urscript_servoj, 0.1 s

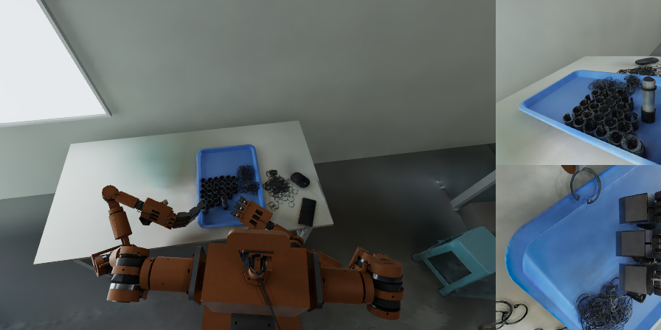R joints 124 -78 -158 -88 -119 4 131, 373 51 58, 19 -10 -98, -97 -18 -17, 55, tips -131 -50 134, -156 -113 131, -133 -141 130, -109 -166 117. L joints -96 -55 -119 85 -106 -135 -21, 407 430 181, 94 1 -35, 14 -93 35, 121, tips -131 37 143, -216 177 107, -192 209 104, -161 233 94. Camera -166 12 1399, 56 4 -83, 6 -100 0
servoj([2.1573, -1.3648, -2.7564, -1.5340, -2.0747, 0.0731, 2.2907]) # right
rq_move(132) # right
set_thumb([-0.131, -0.050, 0.134]) # right
set_index([-0.156, -0.113, 0.131]) # right
set_middle([-0.133, -0.141, 0.130]) # right
set_ring([-0.109, -0.166, 0.117]) # right
servoj([-1.6840, -0.9521, -2.0818, 1.4749, -1.8515, -2.3600, -0.3620]) # left
rq_move(0) # left
set_thumb([-0.131, 0.037, 0.143]) # left
set_index([-0.216, 0.177, 0.107]) # left
set_middle([-0.192, 0.209, 0.104]) # left
set_ring([-0.161, 0.233, 0.094]) # left

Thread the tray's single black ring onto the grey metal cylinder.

servoj([2.1631, -1.3624, -2.7684, -1.5280, -2.0712, 0.0868, 2.2945]) # right
rq_move(134) # right
set_thumb([-0.131, -0.051, 0.134]) # right
set_middle([-0.133, -0.142, 0.130]) # right
set_ring([-0.110, -0.167, 0.117]) # right
servoj([-1.6762, -0.9549, -2.0836, 1.4809, -1.8500, -2.3576, -0.3600]) # left
set_thumb([-0.131, 0.038, 0.143]) # left
set_middle([-0.191, 0.209, 0.105]) # left
set_ring([-0.161, 0.232, 0.094]) # left
